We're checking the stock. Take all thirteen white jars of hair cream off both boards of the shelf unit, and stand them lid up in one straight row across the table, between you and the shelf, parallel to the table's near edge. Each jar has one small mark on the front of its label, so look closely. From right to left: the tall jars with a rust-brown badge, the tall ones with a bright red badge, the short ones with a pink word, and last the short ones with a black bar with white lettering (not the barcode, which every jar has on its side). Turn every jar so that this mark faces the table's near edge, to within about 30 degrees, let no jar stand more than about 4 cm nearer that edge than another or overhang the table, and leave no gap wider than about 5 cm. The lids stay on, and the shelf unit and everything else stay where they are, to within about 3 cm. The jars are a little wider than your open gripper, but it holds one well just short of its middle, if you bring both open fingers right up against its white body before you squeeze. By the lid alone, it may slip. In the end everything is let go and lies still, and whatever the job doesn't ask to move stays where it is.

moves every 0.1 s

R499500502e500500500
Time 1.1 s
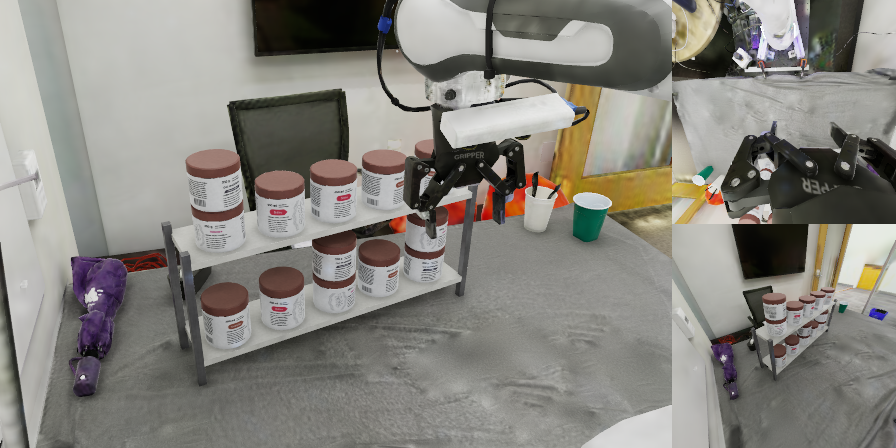C528 R543594417511599495404510475088e594536316

R497501509503501500500e498500500
R494502519507501501500e497500500
R490503530512502501500e495499500
R487504540516503501500e492499500
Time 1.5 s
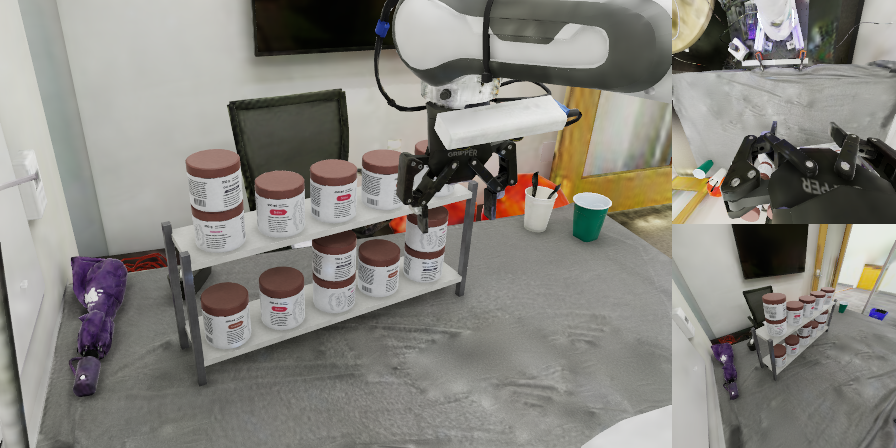C528 R540595422508600501404508475088e593536317

R486504549520503501500e489499500
R484502555523504502500e486499500
R483499559525504502500e485499500
R482495561526503503500e484499500
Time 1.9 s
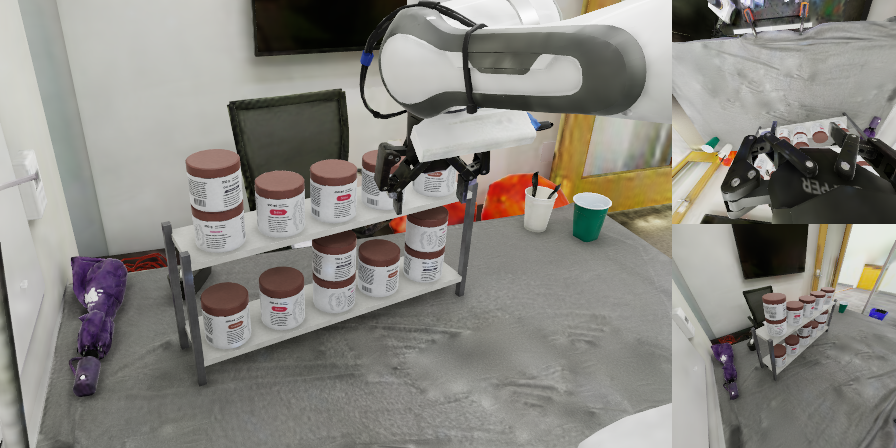C528 R533595438503597524403509478088e591535318

R479491560527502504500e483499500
R477487558528501505500e483500501
R475484553528500506500e483500501
R473482547527499506500e484500501
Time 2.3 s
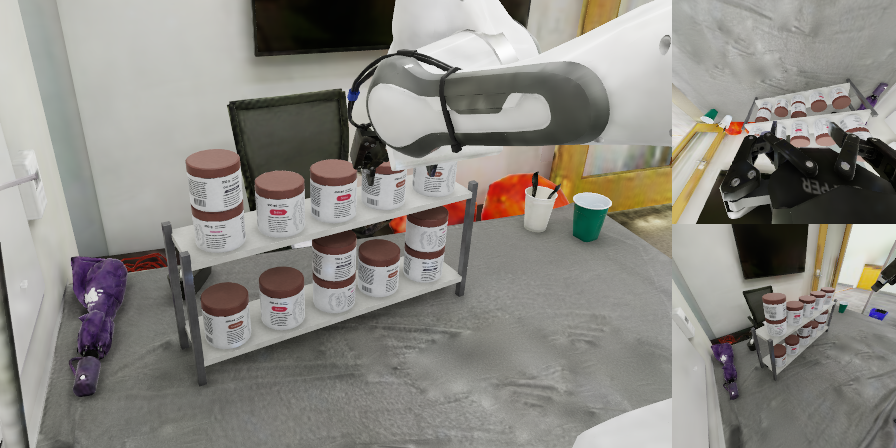C528 R523591455495587550402507479088e587535319

R472480540526498507500e484500501
R472480534524497507500e485500501
R473480527522497507500e485500501
R475481521520497507500e486500502
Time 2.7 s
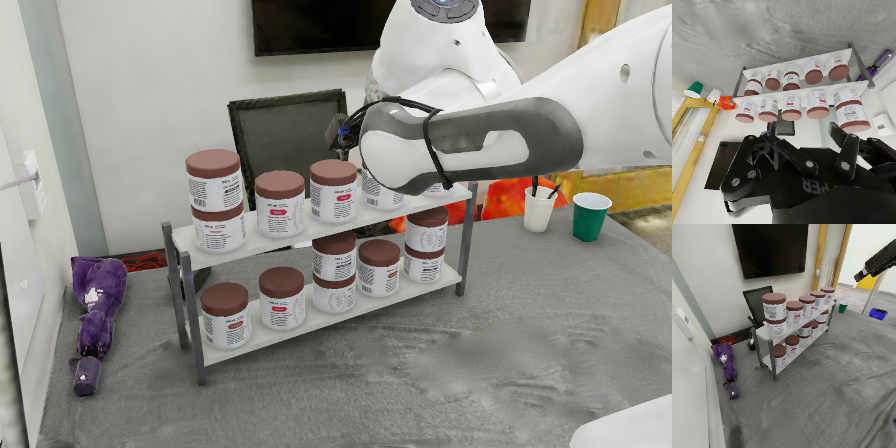C528 R513585464485572568403503475088e583534320

R478482516518496507500e488500501
R482485512515497506500e489500501
R487488509511498505500e491500501
R492492506508499503500e492501500
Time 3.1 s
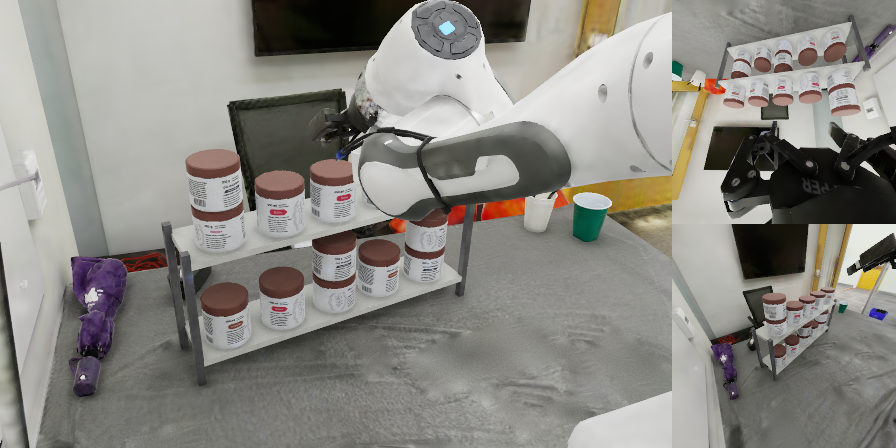C528 R506581467477560576404500471088e581534320

R497495505505500501500e494501500
R501497504503501500500
R502498504
R502498504
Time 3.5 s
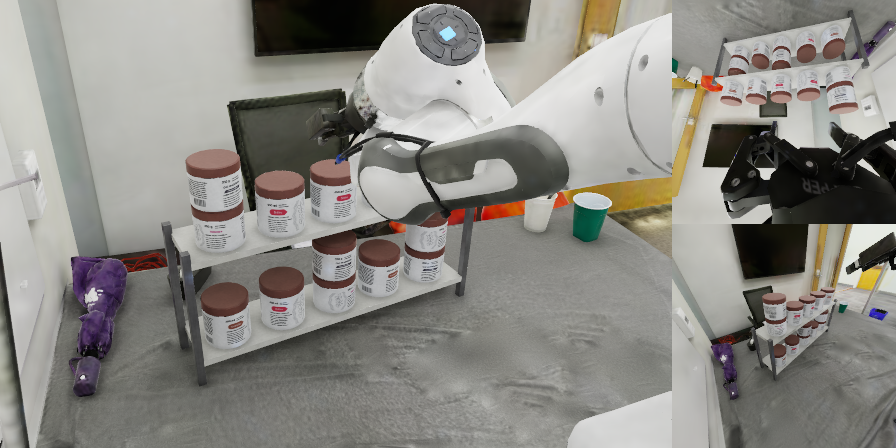C528 R505580467476559577405500470088e581534320

R502498504
R502498504
R502499502
hold
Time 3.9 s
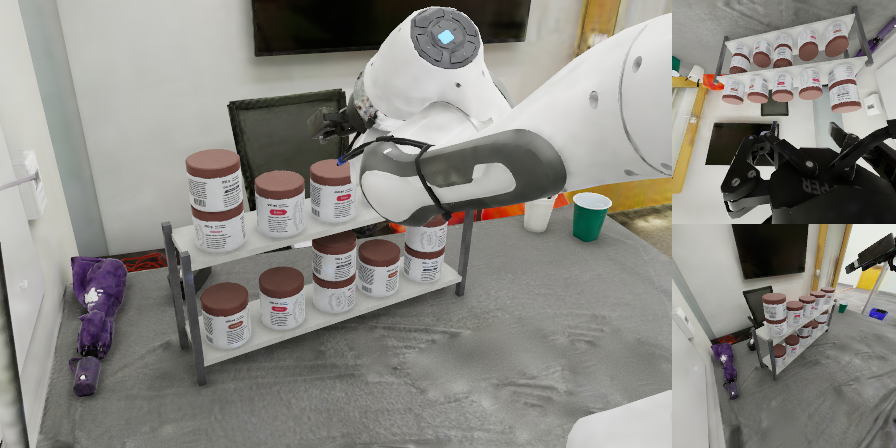C528 R506580468477558578404500471088e580534320

hold
hold
hold
R496497501500499500500e502499504
R486492506498496501500e506495515
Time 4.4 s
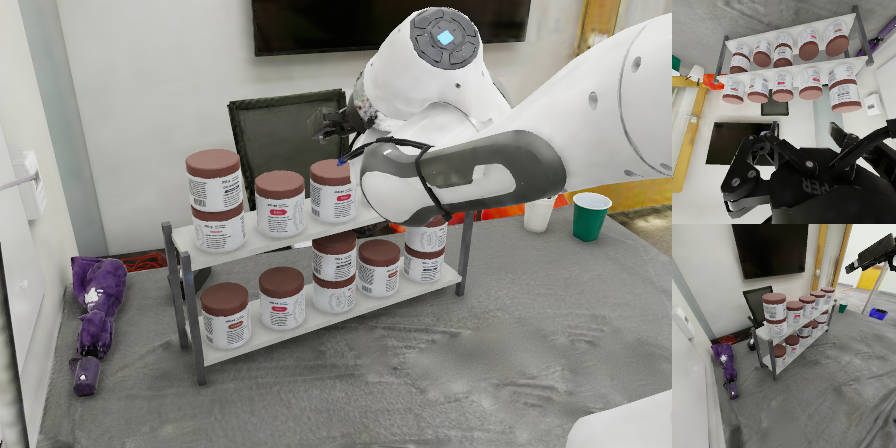C528 R506580468477558578404500471088e580534321

R472487512494491501500e510490533
R455485520489486501500e513486556
R441490529485481498500e510486578
R429501536482476496500e500489594
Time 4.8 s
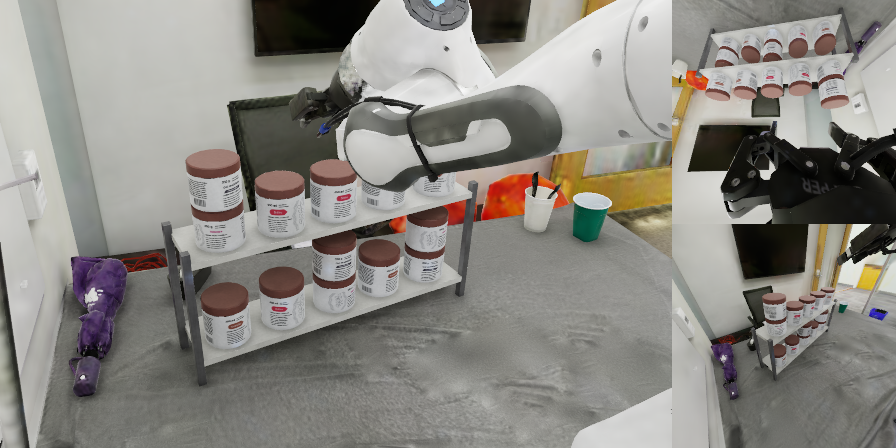C528 R496574471468562572408498461088e582532331

R419515539481473493500e484496602
R412529537482472490500e467505601
R410538530484472487500e454513592
R413540521487473487500e448519577
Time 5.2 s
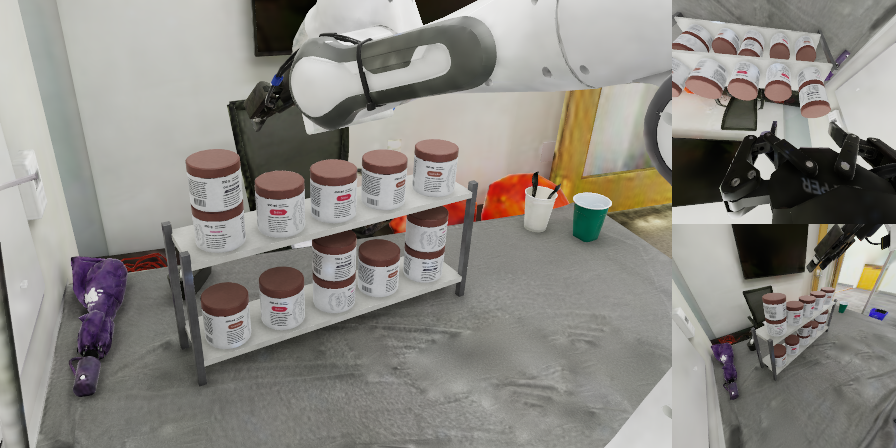C528 R475581480460575553419498442088e577532355

R424535512490476489500e450521559
R443525506494481491500e460518540
R463513501496486494500e473512523
R478505498497491496500
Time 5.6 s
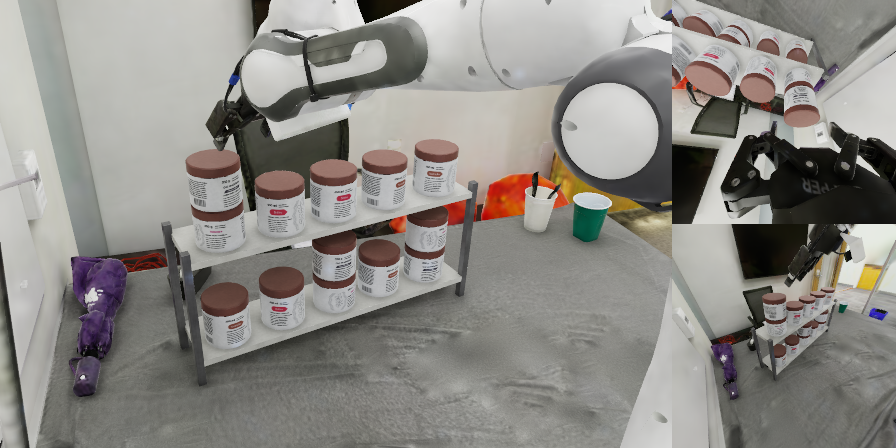C528 R461589483459580543428500431088e567536367

R488501496497493498500
R491500495497494498500
R492502493497494498500
R491504493497495498500
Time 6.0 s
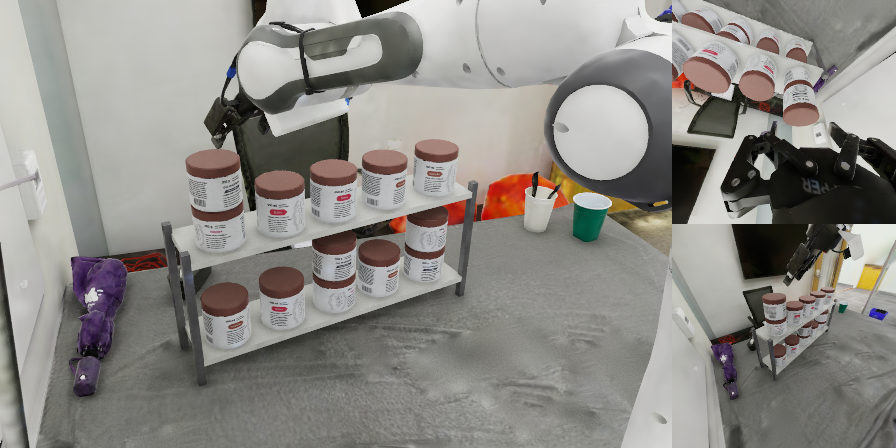C528 R460588483459581542429500429088e566536368

R492503494498496499500
R494503497499497499500
R497502499
hold
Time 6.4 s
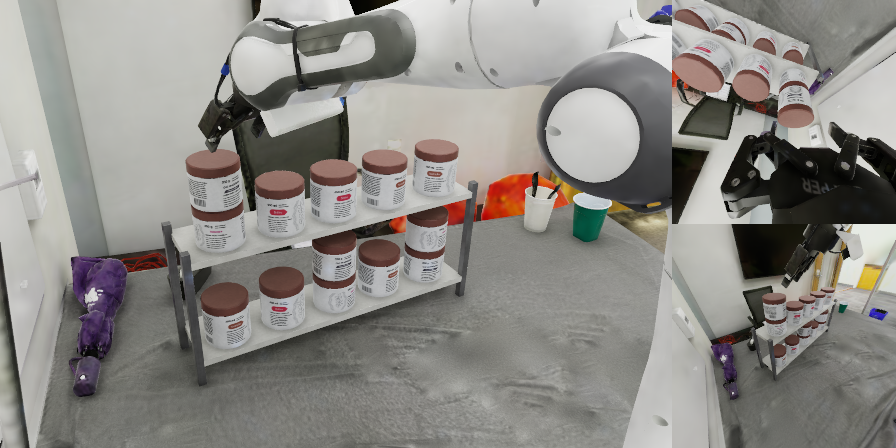C528 R458589482458582539432500427088e565537369

hold
hold
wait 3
R498514502500500500492
R496529504500500500492
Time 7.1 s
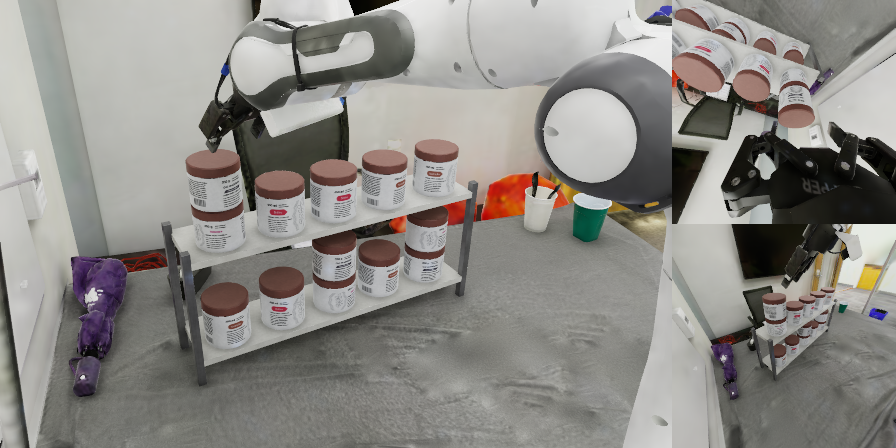C528 R458590482459582539432500427083e564537369

R494541506500500500494
R492548509501500501506
R490550510502500501506
R490547510502500502506
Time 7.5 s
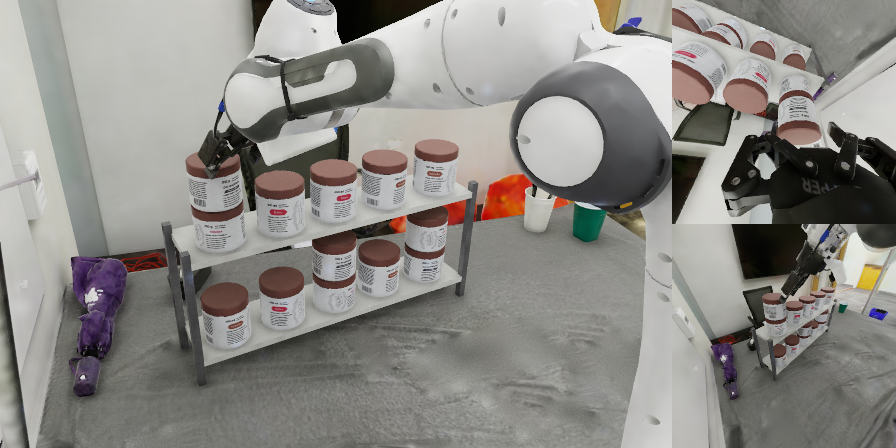C528 R455604485460583538432500427086e561540373

R486537513
R482527515
R481515516
R479505517
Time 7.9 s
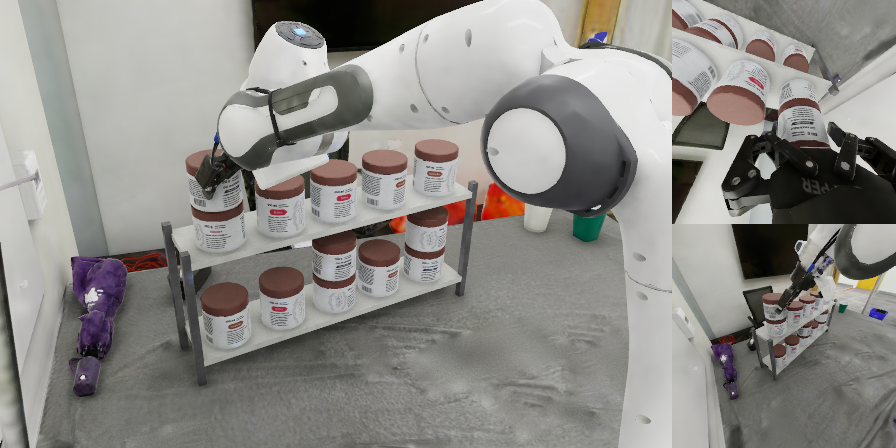C528 R452613489460583538431500427086e556543377

R483500514
R487498509
R491498506
R494498504
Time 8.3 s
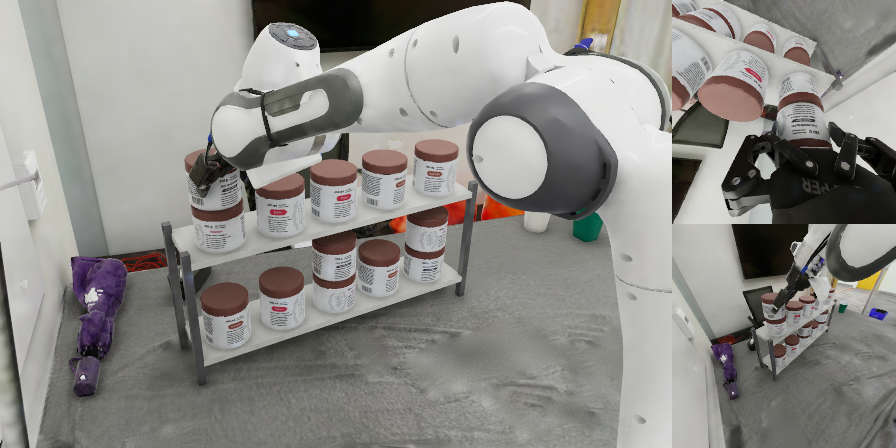C528 R450613491459583539432500427086e554545379

R495498503
R495498502
R496498502501500501460
R496498502501500501460
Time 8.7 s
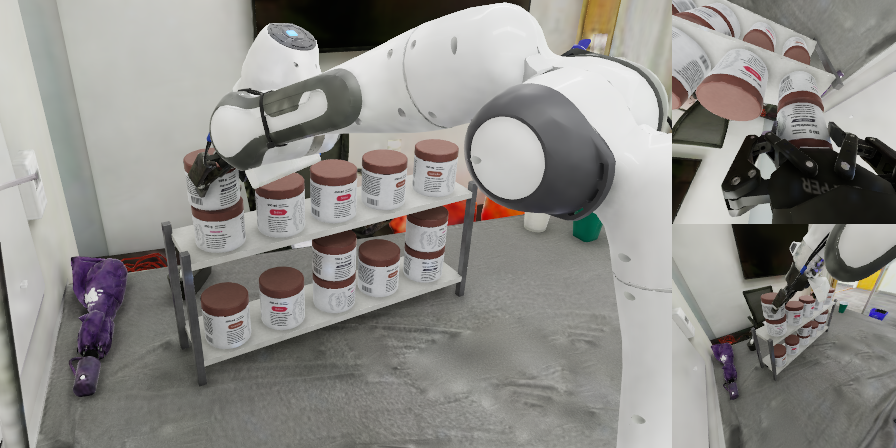C528 R449613491459583539432500427086e554545379

R497498502501500501460
R498497501
R502489496
R505481491
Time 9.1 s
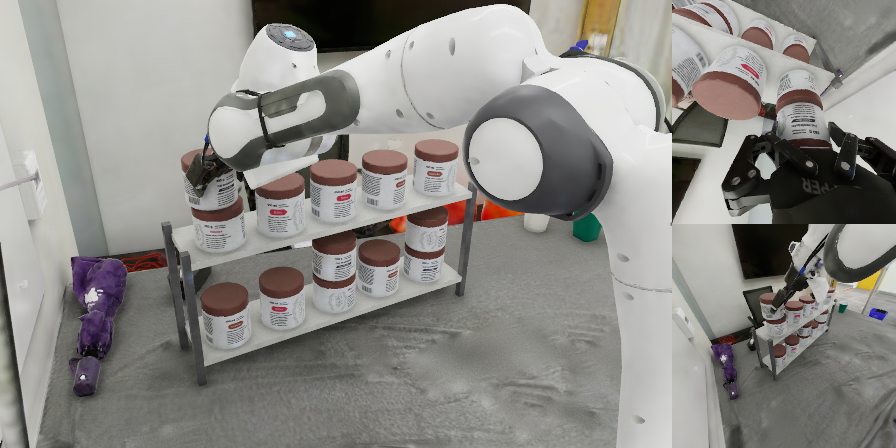C528 R448613491459582539432500427086e554545379

R509474486
R513467482
R514471483
R515480484
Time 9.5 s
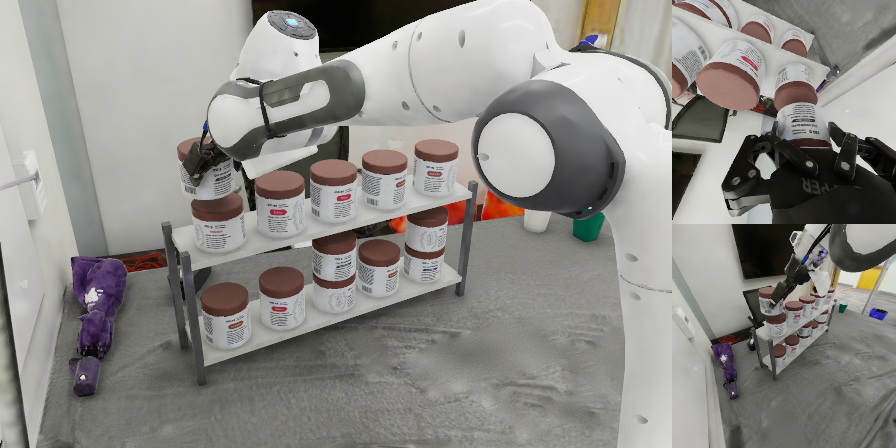C528 R447607490457581540432500426086e555544378

R515489485
R514495487
R513497488498502498490
R513496488
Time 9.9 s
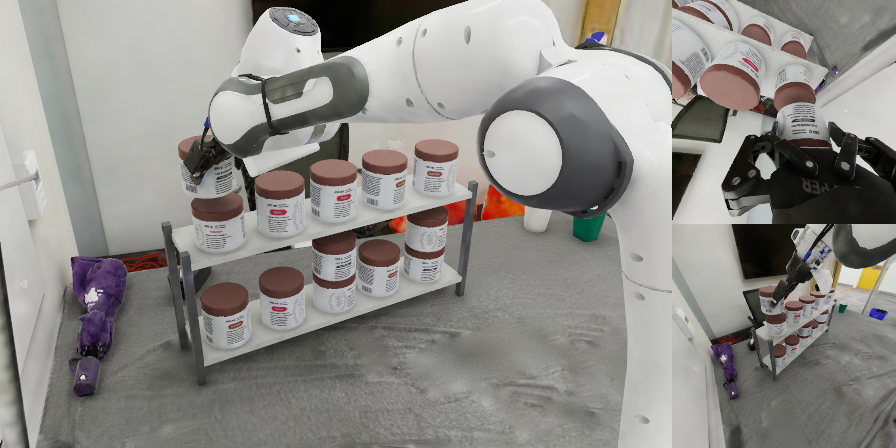C528 R448606488457581539432500426086e556543377

R512494490
R509494492
R506496496
R503499499
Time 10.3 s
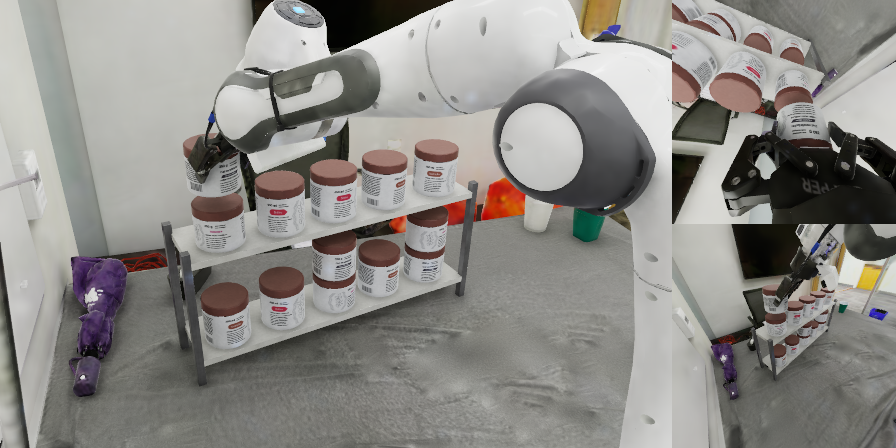C528 R451604486458582539432500427086e558541375

R500502501
R498503503
R498502503
R498500504
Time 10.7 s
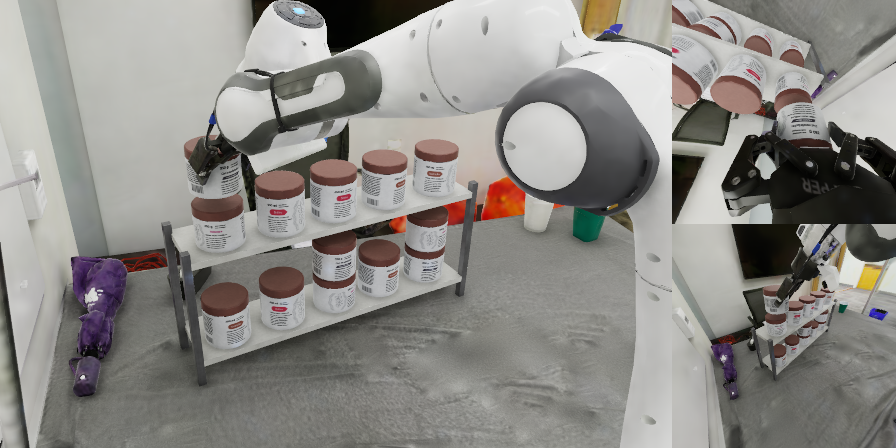C528 R452605485459582539431500427086e559541374

R498500504
R497500504
R497500503
R497500503
R497500503
R501500489
R505500475
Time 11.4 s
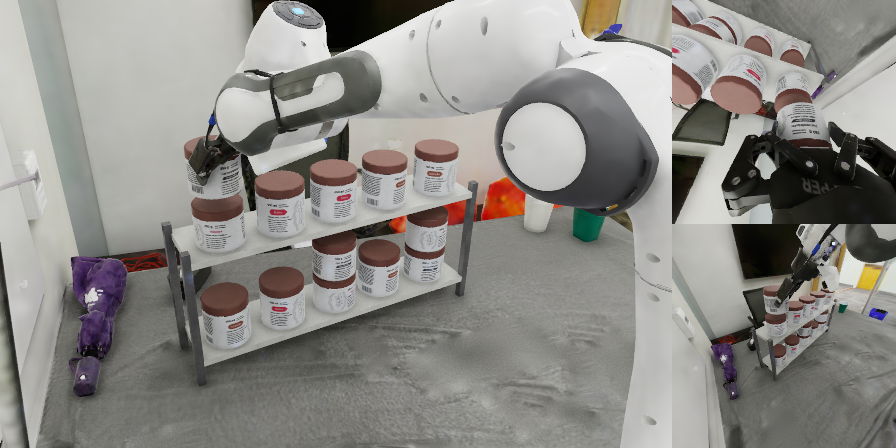C528 R451605485459582539431500427086e559540374

R509499464
R513501453
R516502446
R518503446501502501490
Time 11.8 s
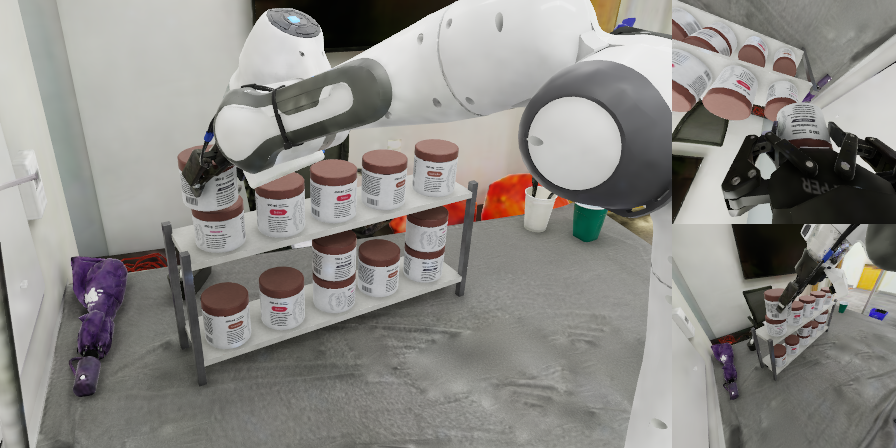C528 R451606475459582539431500427086e562538369

R512510447501504501490
R506517449500505501490
R502520454500505501490
R494525461500506501490
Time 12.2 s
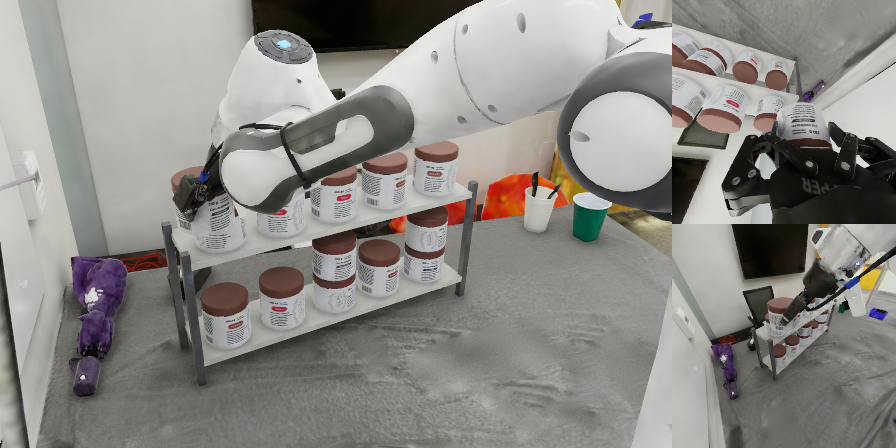C528 R451611462462583541428501431086e565535364

R488528467500507501490
R485527473500508502490
R479530477500508502490
R475532481500508502490
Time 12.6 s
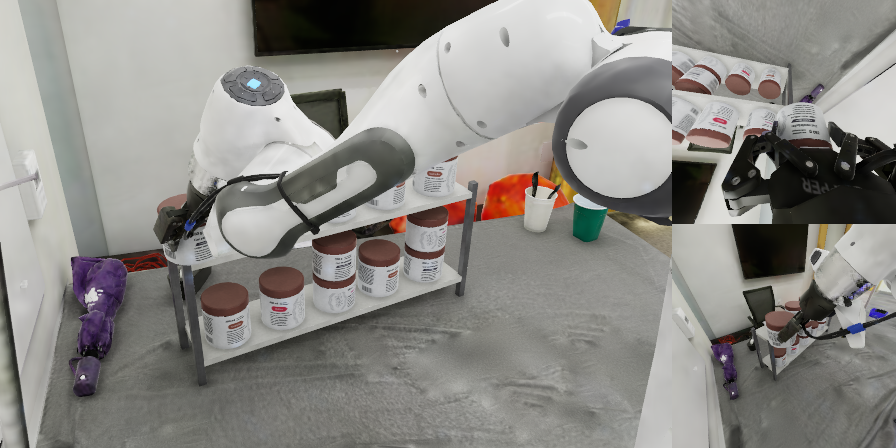C528 R446620453465583545422501437086e562536363

R475532485500508502490
R472532487501508502490
R470531489501509501490
R469529491501508501490
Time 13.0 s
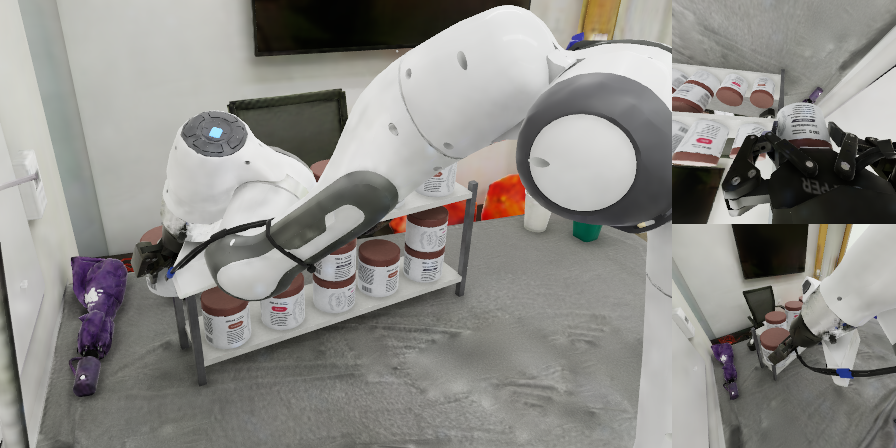C528 R439631447469582547417501444086e555539365

R467530491500508501490
R468531491500509501490
R470529492501509500490
R470530492501510499490
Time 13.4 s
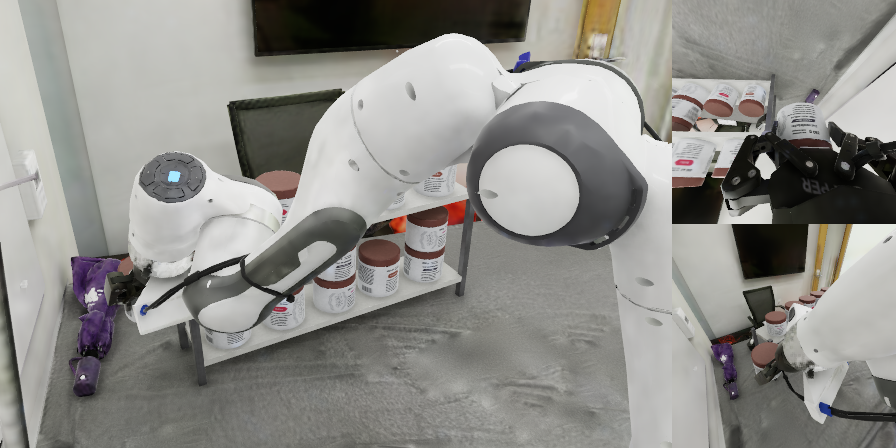C528 R430640443471582549413499451086e546544366

R470531492501510499490
R471529492501509499490
R470530492501509499490
R470531492501510499490
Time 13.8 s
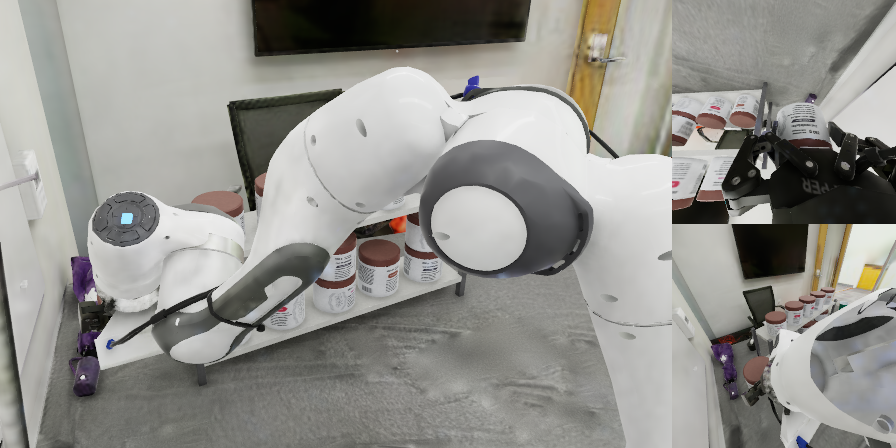C528 R421650438476582551409499459086e537550365

R471530493502510498490
R471532494502510498490
R470534494502509499490
R472533496501509499490
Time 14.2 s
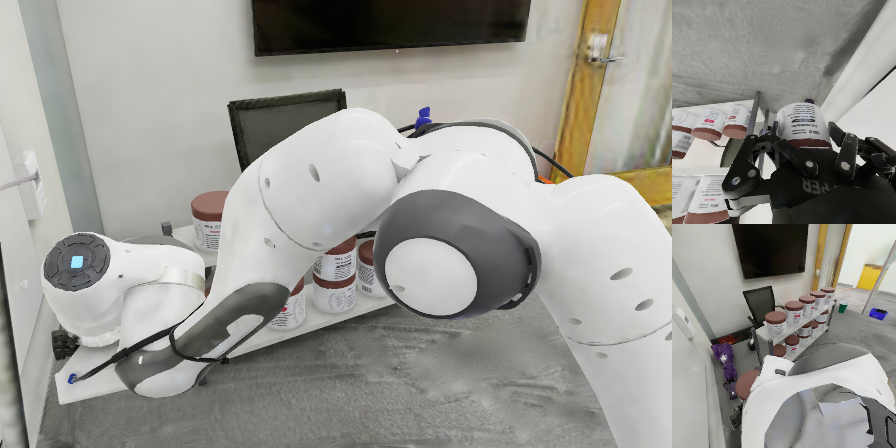C528 R413660433481582553405499468086e528559364

R474537498501508499490
R476540500501508498490
R478539501501508498490
R480543503500507499490
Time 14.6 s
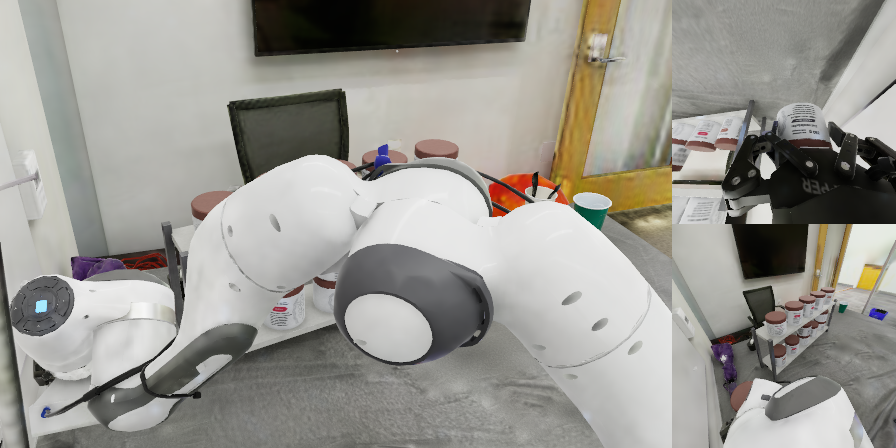C528 R406671432484582556404500474086e520569364

R482545505500506499490
R485544507499506499490
R488546510499505499490
R490547512499504499490
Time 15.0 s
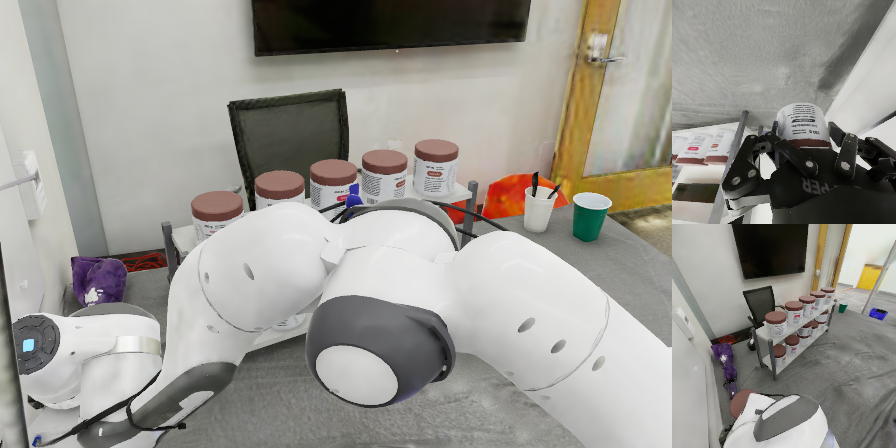C528 R403682432486581557403499477086e514579364

R492545513499503499490
R494545513499503499490
R495545513
R496539511
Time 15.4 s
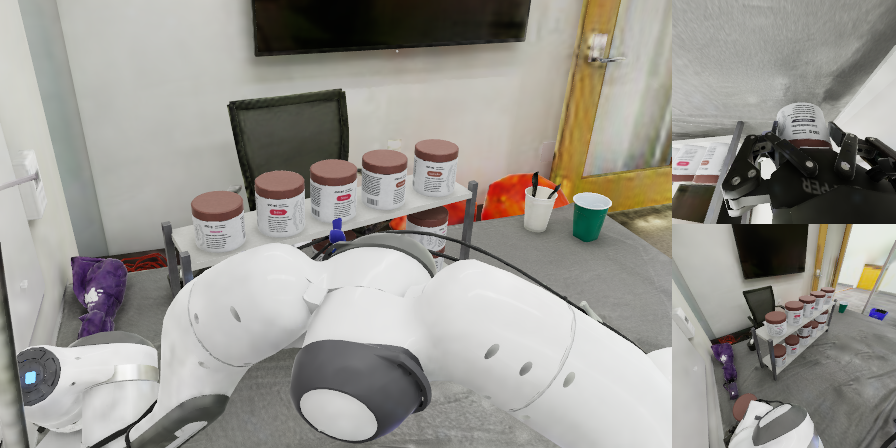C528 R401695434488581558402501478086e510590365

R497533509
R497524507
R498517506497501501490
R499510506497501501490
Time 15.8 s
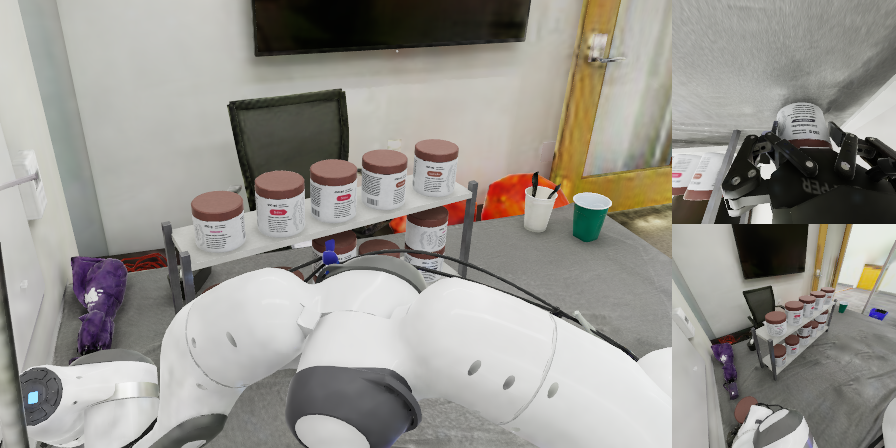C528 R400703435488580558402501479086e509598366

R500506506497501501490
R501505506497501500490
R501505505497501500490
R502505504497501500514
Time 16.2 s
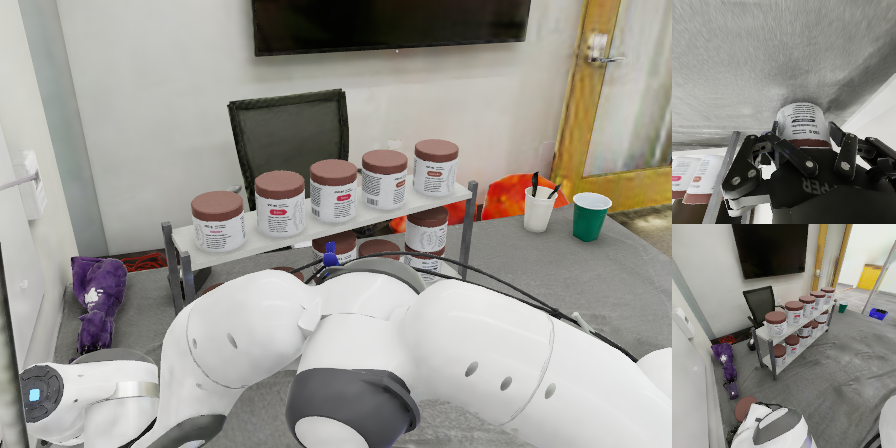C528 R400704436488581557402500480086e509599367

R501504502
R500503500
R500502498
R502505496
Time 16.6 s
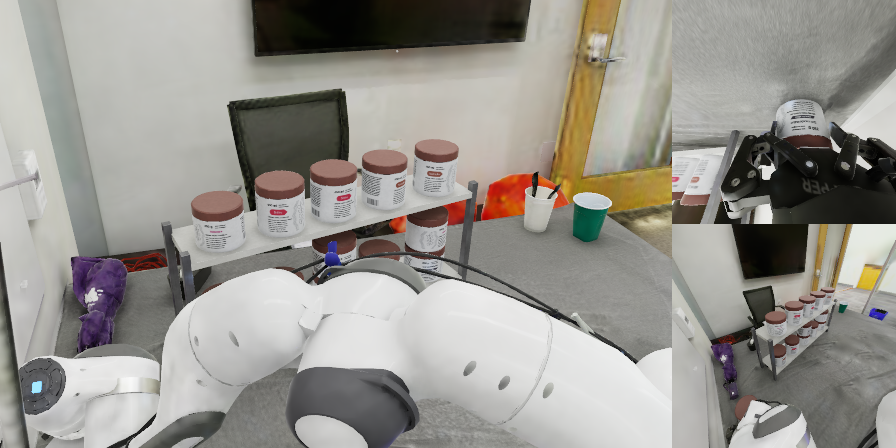C528 R400703438488581557402500480088e509599367

R503506496
R503506496
R503505497
R503503498
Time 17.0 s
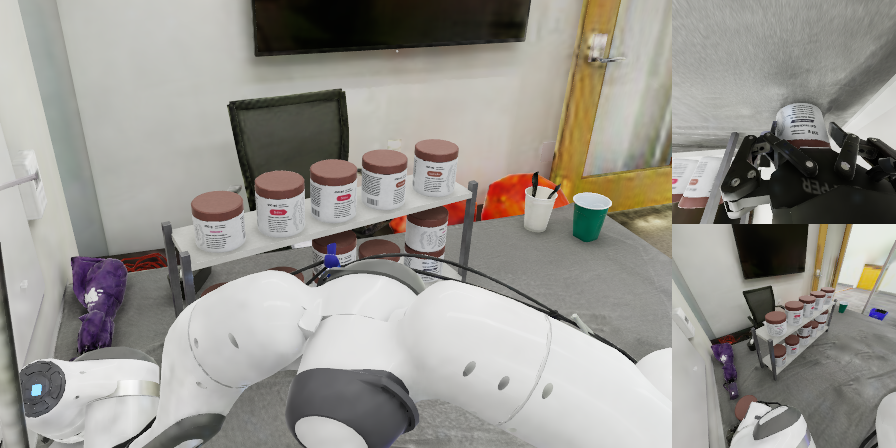C528 R400704437488582556402500480088e509600367

R502501500
R503496496
R504492491
R505483484
R507474479
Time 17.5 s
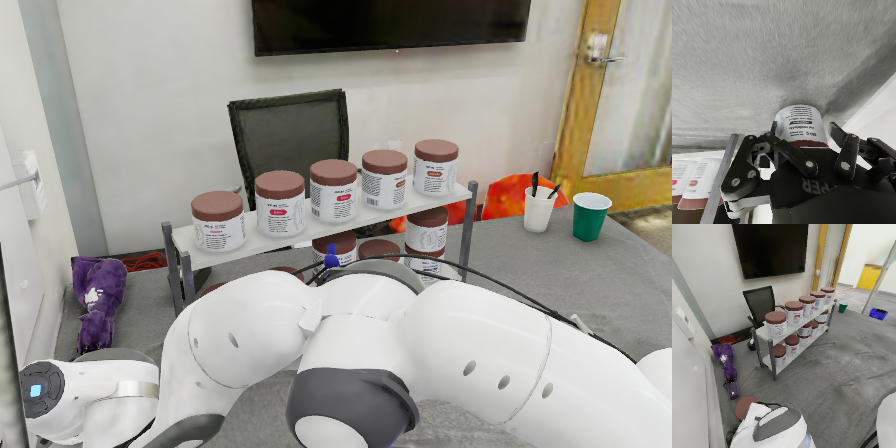C528 R399704435488582556402500479088e509599367

R509461476
R512451475
R516445476
R520442477501502498500
